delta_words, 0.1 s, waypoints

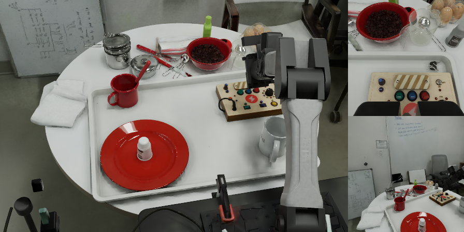R 243 844 926, -14 68 72, 98 -1 19, 0. Camera 947, 0 73 69, 100 0 0

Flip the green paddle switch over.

R left 17 down 17 away 16 tipnear 2
